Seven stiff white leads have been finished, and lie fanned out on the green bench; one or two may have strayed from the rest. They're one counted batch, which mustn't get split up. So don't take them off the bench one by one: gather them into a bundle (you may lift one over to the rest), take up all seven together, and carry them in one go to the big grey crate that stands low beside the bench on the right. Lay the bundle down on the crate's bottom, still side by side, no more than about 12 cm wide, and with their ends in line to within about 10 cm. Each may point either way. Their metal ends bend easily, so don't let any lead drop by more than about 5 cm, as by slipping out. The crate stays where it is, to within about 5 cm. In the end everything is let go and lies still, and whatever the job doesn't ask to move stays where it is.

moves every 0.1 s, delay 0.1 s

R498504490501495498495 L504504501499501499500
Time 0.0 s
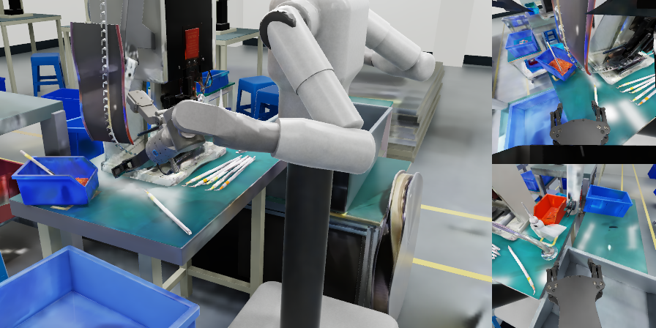C522 R535608690419559505508502600072e632568621 L437608502446557562577503564072e551581473

R495509479502490495495 L507508502497502498495
R492514467503485493489 L512512503495503496488e508480485
R491516460503482492491 L514514505495503495490e509475481
R490519453503479490484e508477525 L519519505493504493486
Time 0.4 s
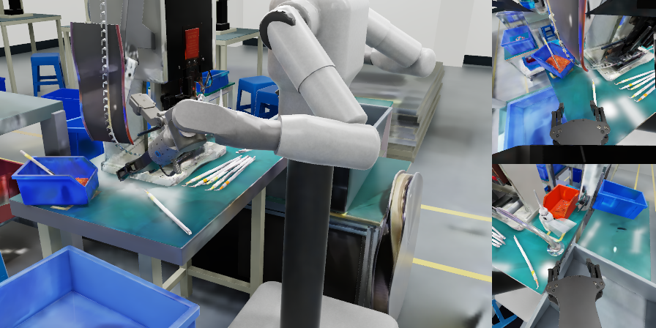C522 R532612682424565495492498600063e633565625 L440611502449561561578503562064e553577470

R489521448504477488488e506476533 L520520506493504493490
R490523445504475487482 L519520505492504494484
R489522445504476489488 L519520506493505494489e503478486
R489520449504479491486 L519520506494505494485e501478485
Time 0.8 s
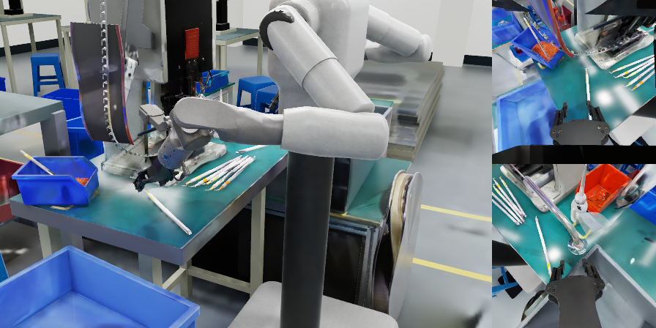C522 R528621662441577477460497592043e634558637 L448619504458572556581503558046e555571466

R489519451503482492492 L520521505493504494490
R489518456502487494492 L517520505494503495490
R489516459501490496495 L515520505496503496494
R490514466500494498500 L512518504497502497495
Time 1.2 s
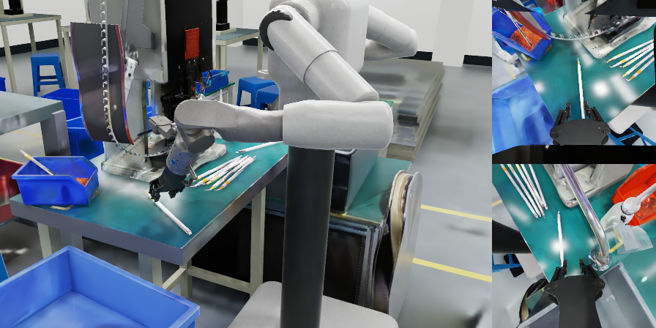C522 R523629644456584469441499581030e629556651 L454627505466579551584502554032e556565462

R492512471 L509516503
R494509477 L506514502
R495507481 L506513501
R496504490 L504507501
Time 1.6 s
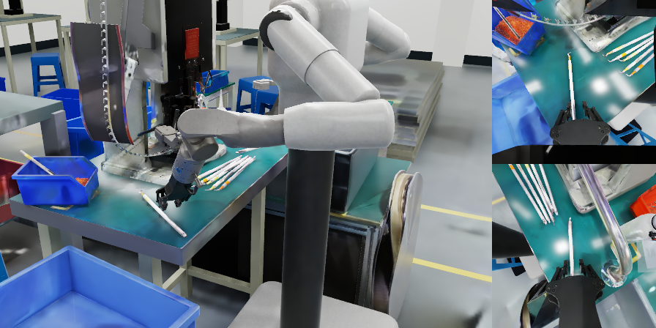C522 R520633634458585468438499579028e625559654 L457633506468581550585502552028e556565462

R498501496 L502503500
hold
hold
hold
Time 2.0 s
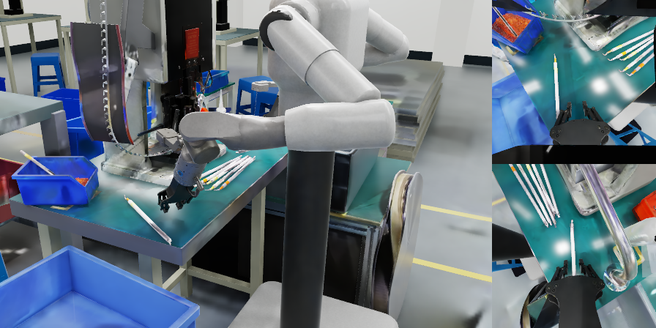C522 R519634632458585467438499578028e624560655 L458634506468581550585501552028e557565463

L495501494
L490501489
L483499483500498500500
L479499479
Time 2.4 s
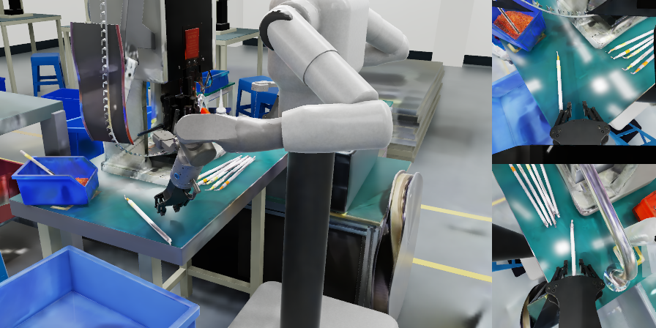C522 R519634632458584467438499579028e624560655 L456635503468581550585501553028e555566462

L480499481
L483499485500498501500
L491499493
L497499498
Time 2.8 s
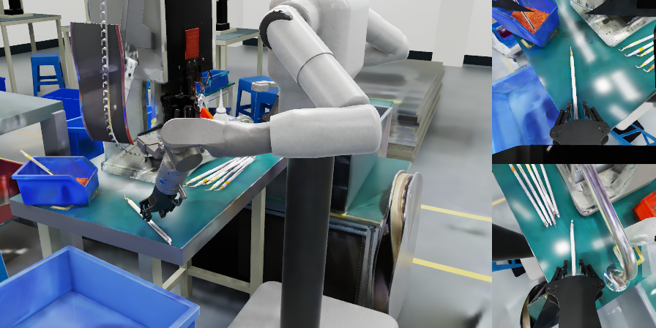C522 R519634632458584467438499579028e624561655 L449635497467581549583501555028e550567460

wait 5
L499501500
L499503500
L500504500
L500505500
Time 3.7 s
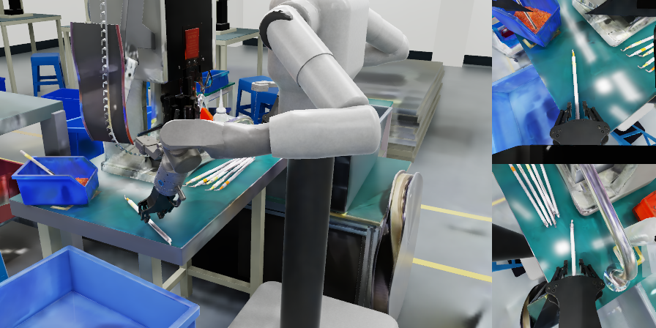C522 R519634632458585467438499579028e624561655 L448635496466581549583501555028e549567460

L500505500
L500505500
L500504500
L500504500
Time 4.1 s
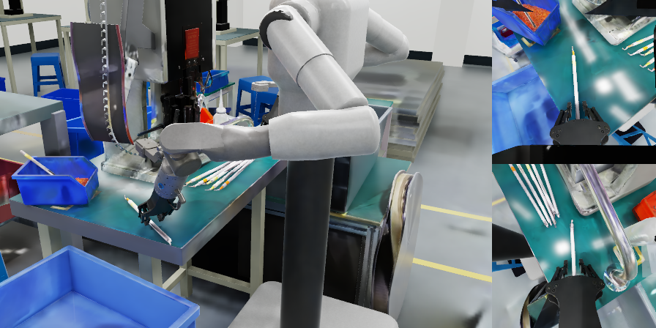C522 R519634632458585467438499579028e624561655 L448637496466581549583501555028e549568460

L500504500
L501504500e498497497
L501503500e498497497
L502504500
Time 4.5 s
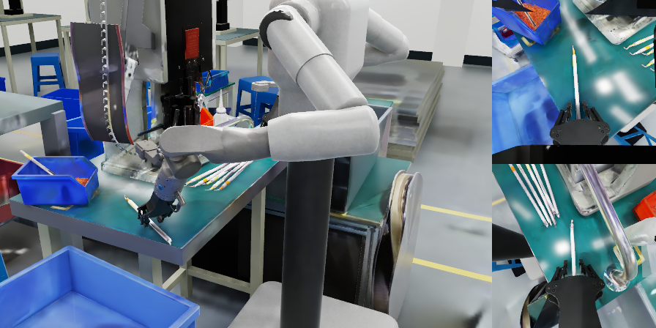C522 R519634632458585467438499579028e624561655 L448638496466580549583502556028e549568460

L501504500
L501504500
L500504500
L501505500
